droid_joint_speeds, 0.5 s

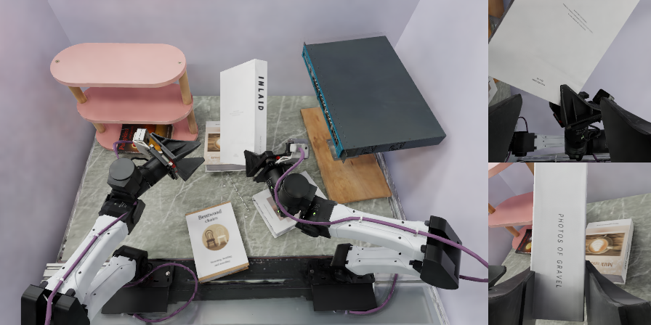R joints 63 62 39 26 45 24, 253 -39 307, 95 32 4, 30 -84 -45, 39. L joints -15 47 27 23 30 -90, 253 117 313, 70 -71 5, -6 1 100, 83. Camera -179 8 966, 52 -2 -85, -2 -100 2

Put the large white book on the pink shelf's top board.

[0.07, 0.07, 0.04, 0.04, 0.06, -0.70, 0.69, -0.33, -0.03, 0.01, -0.06, -0.51, 0.01, 0.06]
